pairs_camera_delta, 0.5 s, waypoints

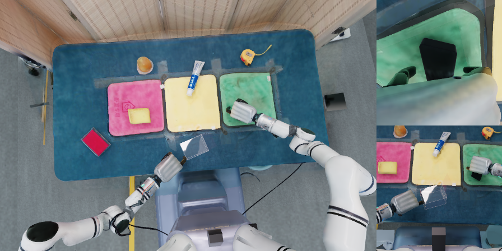R 255 -80 867, 13 -13 98, -96 -27 9, 82, tips -13 78 142, -19 146 151, -26 80 94, -40 82 78, -56 83 70. L -70 184 808, 12 18 98, 81 -58 0, 101, tips 17 70 144, 29 160 145, 28 78 83, 42 83 73, 66 78 80. Camera 884, 0 -12 -99

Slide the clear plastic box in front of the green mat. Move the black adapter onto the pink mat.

R: position x=+0 y=+4 z=+14 rotation rx=-0.3 ry=+0.0 rz=+0.1 grip=-50 thumb thumb_x=+1 thumb_y=+10 thumb_z=-9 index index_x=-2 index_y=-14 index_z=+0 | L: position x=+68 y=+4 z=+0 rotation rx=-0.4 ry=+1.2 rz=+2.8
